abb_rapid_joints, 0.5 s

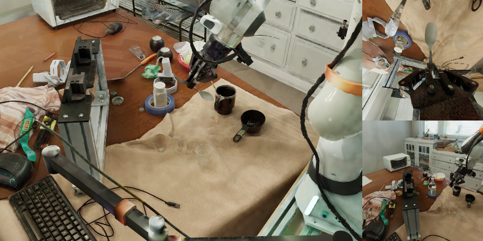R joints -17 4 -2 -142 61 141 -133, 495 -75 206, 35 47 -81, -86 50 -9, 13. Camera -118 763 948, 46 -60 -65, -79 -61 0
MoveAbsJ [-16.6,4.1,-2.3,-142.4,61.3,141.5,-132.6], vmax, fine, tool0;
g_MoveTo 13.5;

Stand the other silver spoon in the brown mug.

MoveAbsJ [-25.6,3.9,-9.9,-141.6,68.9,123.6,-143.0], vmax, fine, tool0;
g_MoveTo 0.0;
